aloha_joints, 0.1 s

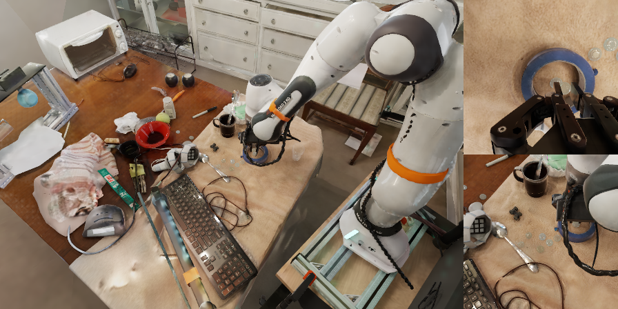R joints -2 15 7 -141 -8 157 55, 477 50 52, 0 -1 -100, 69 72 -1, 16. Camera 37 560 888, 45 -40 -80, -66 -75 0
[-0.030, 0.265, 0.118, -2.463, -0.141, 2.731, 0.968, 0.19]

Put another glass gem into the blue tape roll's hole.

[-0.035, 0.267, 0.118, -2.493, -0.120, 2.764, 1.010, 0.00]
